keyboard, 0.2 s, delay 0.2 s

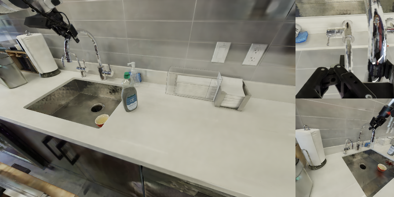R -430 152 751, 16 87 46, -93 -2 36, 61. Camera 482, -1 61 79, 100 2 0

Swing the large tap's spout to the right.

> d29 f1 q6 x1
